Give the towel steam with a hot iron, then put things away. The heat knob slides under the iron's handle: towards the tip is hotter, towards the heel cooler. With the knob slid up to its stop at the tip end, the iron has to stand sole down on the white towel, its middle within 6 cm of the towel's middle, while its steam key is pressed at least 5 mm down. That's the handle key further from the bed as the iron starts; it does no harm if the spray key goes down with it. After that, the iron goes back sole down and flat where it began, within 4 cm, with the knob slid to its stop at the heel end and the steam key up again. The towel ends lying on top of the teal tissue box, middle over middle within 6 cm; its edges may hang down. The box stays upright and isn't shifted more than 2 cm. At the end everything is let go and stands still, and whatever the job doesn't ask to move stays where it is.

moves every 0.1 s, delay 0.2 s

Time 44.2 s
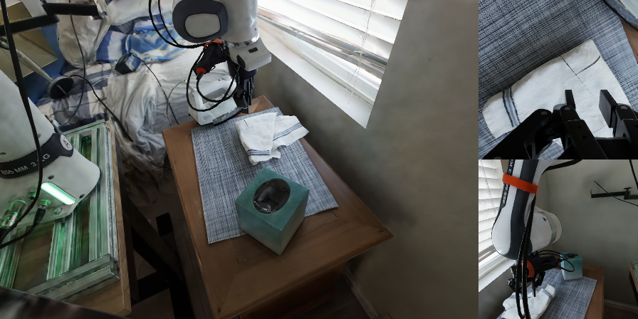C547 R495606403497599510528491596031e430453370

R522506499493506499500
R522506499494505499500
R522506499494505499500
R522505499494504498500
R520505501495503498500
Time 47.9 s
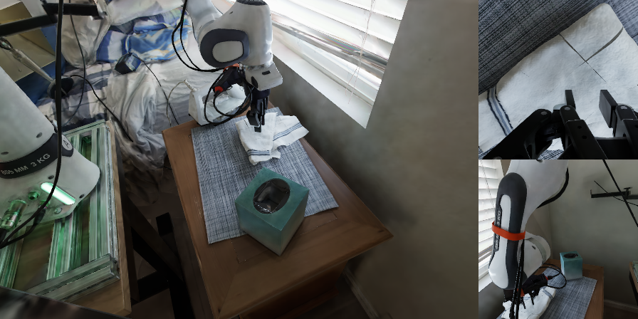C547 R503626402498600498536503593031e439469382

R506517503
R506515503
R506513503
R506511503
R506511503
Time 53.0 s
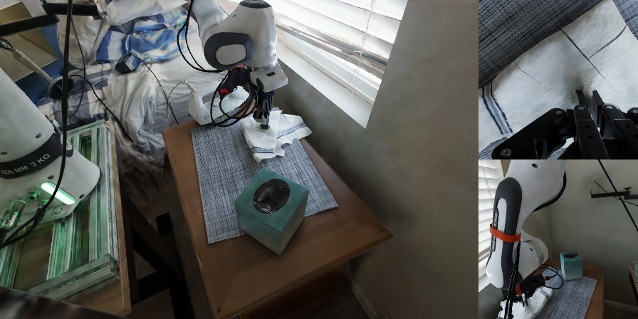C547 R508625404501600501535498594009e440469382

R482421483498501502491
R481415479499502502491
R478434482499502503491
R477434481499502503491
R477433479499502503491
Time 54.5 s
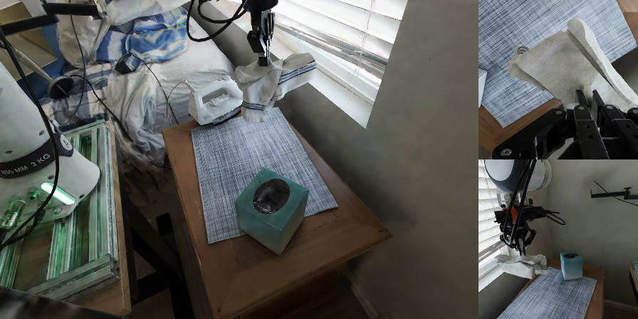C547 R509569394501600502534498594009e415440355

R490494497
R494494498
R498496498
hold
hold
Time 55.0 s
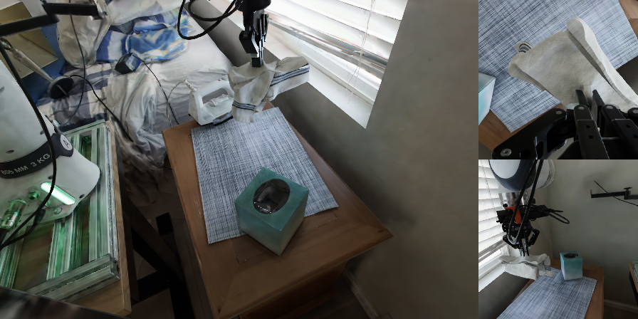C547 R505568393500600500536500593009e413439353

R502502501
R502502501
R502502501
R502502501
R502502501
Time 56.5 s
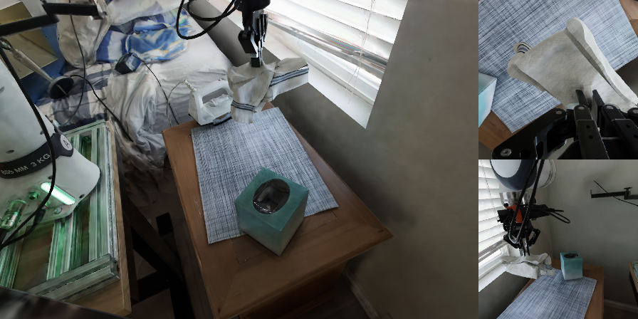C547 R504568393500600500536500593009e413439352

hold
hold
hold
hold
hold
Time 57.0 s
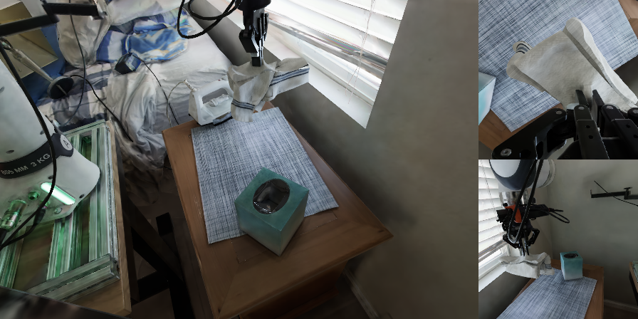C547 R505568393500600500536500593009e413439353

hold
hold
hold
hold
hold
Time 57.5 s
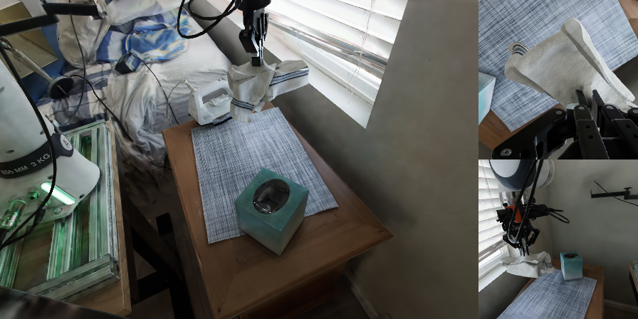C547 R505568393500600500536500593009e413439353

hold
hold
hold
hold
hold
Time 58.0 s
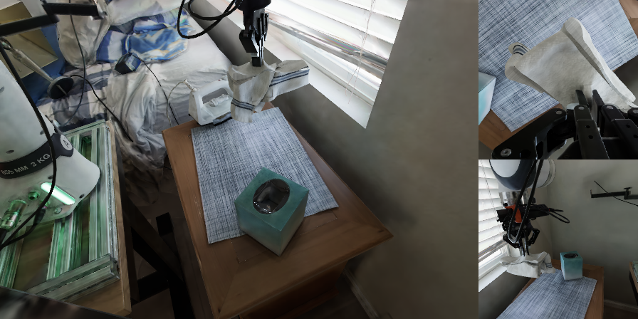C547 R505568393500600500536500593009e413439353

hold
hold
hold
hold
hold
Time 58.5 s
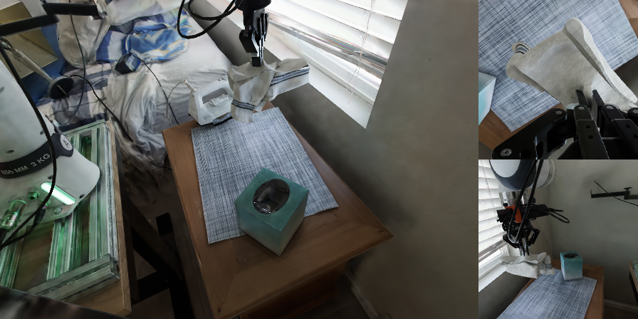C547 R505568393500600500536500593009e413439353

hold
hold
hold
hold
hold
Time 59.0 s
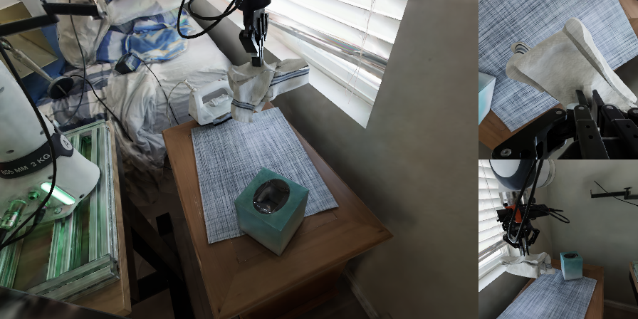C547 R505568393500600500536500593009e413439353

hold
hold
hold
hold
hold
hold
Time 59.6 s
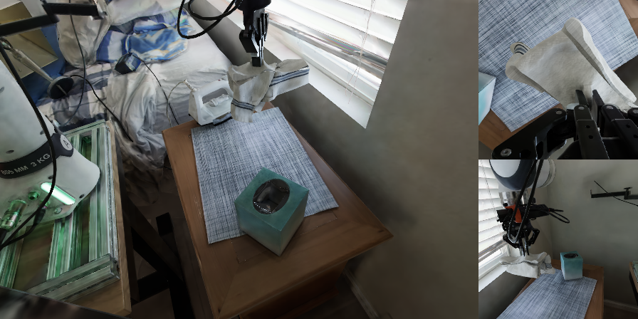C547 R505568393500600500536500593009e413439352

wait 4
R497501486
R493502471
R490503458
R489501463
R486498461
R484497460502498500491
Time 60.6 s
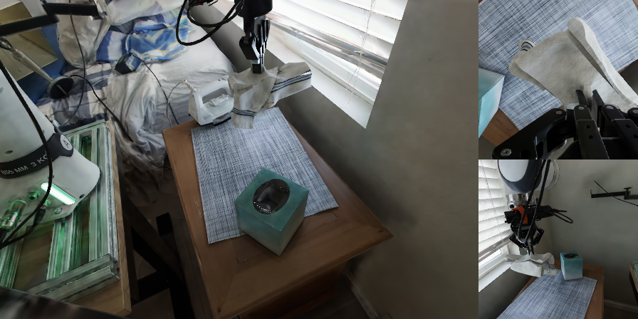C547 R505569386500600498537502593009e413439351

R483497456502498499491
R485497465502498499491
R484497464503498499491
R484498462503497500491
R483499457503497500491
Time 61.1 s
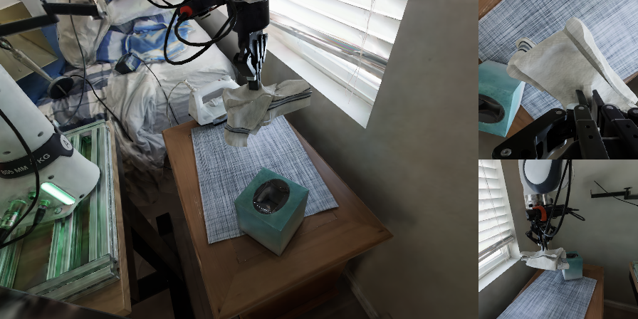C547 R502570371499600498538502593009e409437343

R486498465502498499491
R485498465502498499491
R485498464502498499491
R484499458503498499491
R486499466503498499491
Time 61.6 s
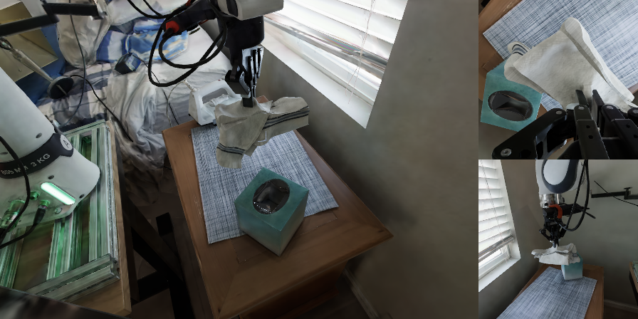C547 R498571357499600498537502593009e406436337

R489502466503498499491
R491506465503498499491
R493508464502498499491
R498515462
R503520462
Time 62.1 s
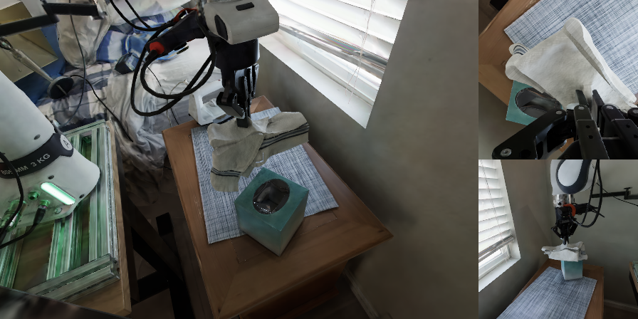C547 R495572342499600499538501593009e403436332

R504519471
R506523472
R508524473
R510523472
R509517477
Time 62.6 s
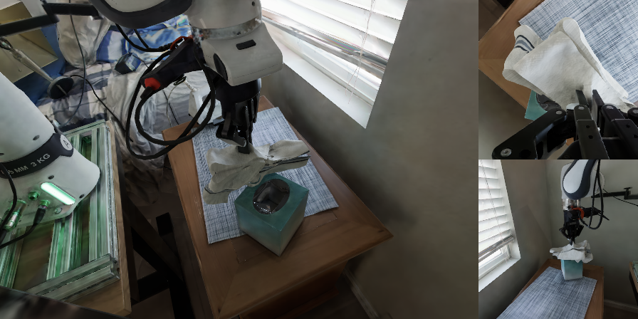C547 R495578331500600501537499593009e407436333

R510515480
R509514484
R508513486
R507512487
R507511490
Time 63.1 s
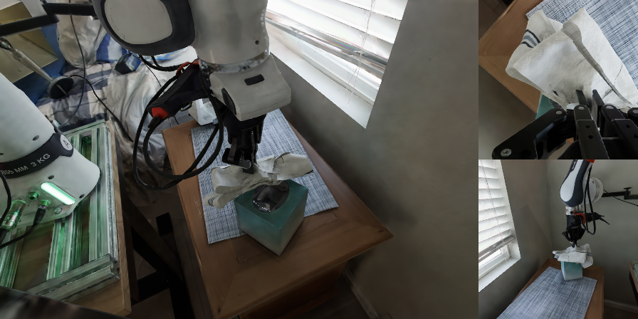C547 R497584325500600501537499593009e414438338

R507511492
R506511493
R506511494
R506509494
R506506495
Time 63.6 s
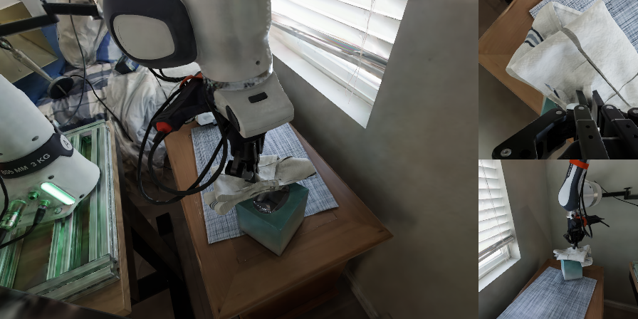C547 R497588322499600501537500593009e419440342

R505504496
R504502497
R503502497
R503502497
R503501498
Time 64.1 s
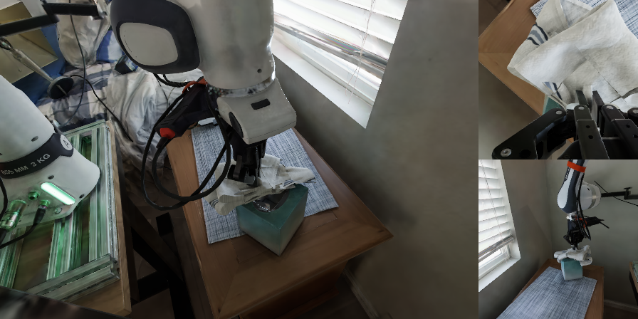C547 R498590322500600500536500593009e421441343

R502501499
hold
hold
hold
hold
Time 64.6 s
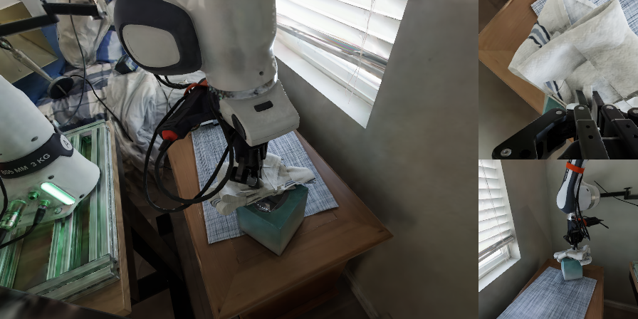C547 R499590321500600500536500593009e422441344

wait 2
R503500498
R506500496
R509500495
R510500494
R510500495
R509500495
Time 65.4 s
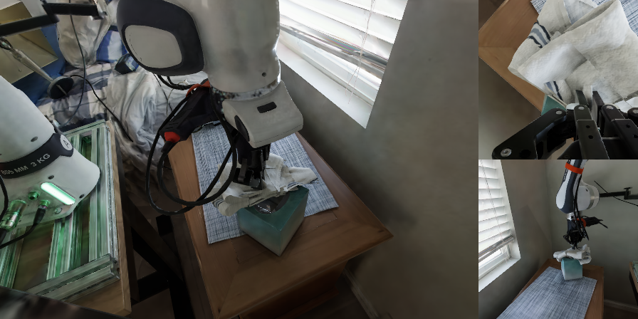C547 R500590320501600500536500593009e423442344

R507500496
R504500498
hold
hold
R499499502
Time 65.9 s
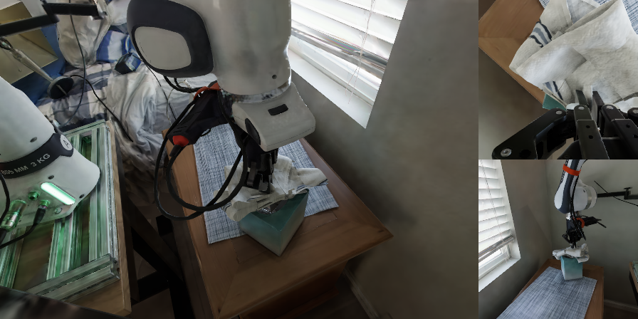C547 R503590318502600499536500593009e425443345

R499499502
hold
hold
hold
hold
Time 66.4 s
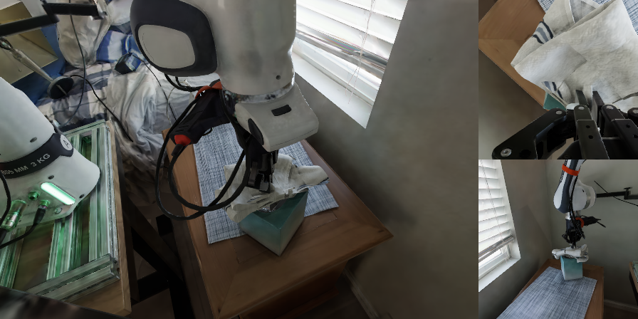C547 R503590318500600500536500593009e426443345

hold
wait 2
R500499500500500500526
R500499500500500500526
R500499500500500500525
R499500500500500500516
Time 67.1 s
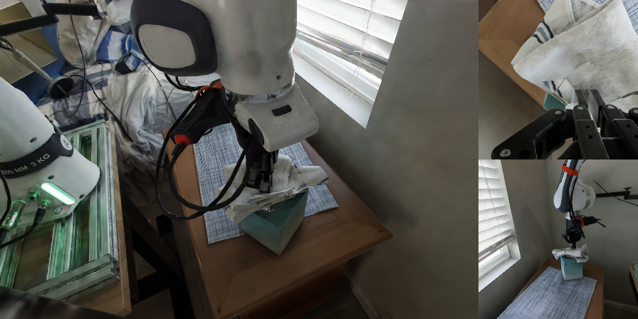C547 R503590318500600500536500593015e426443345

R499500500500500500507
hold
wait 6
R499481500
R499462501
R500441508501500500540
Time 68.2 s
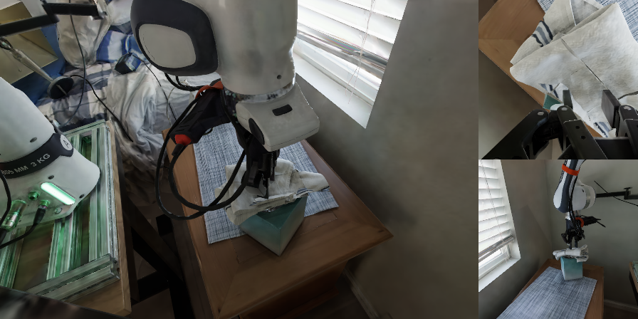C547 R503590318500600500536500593036e424443344

R502426518502501499540
R501419527503501498540
R500417531503502498531
R498440524503502498522
R497464516502502498514
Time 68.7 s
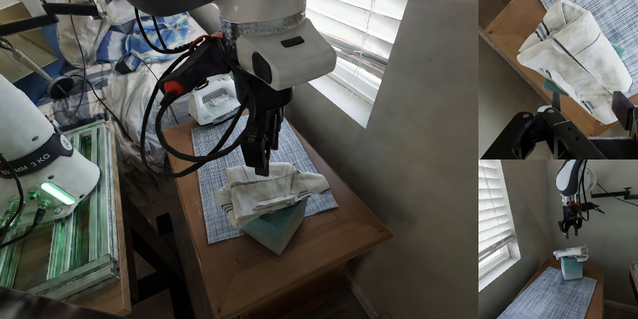C547 R505571320498600498534503594060e411438336

R497485509501501499505
R497497505
R497501504
R498501504
R498501504
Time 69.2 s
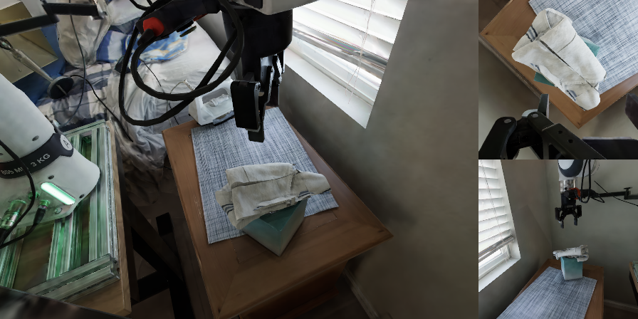C547 R505559324500600501535499594078e400436328

R499500503
R499500502
hold
hold
hold
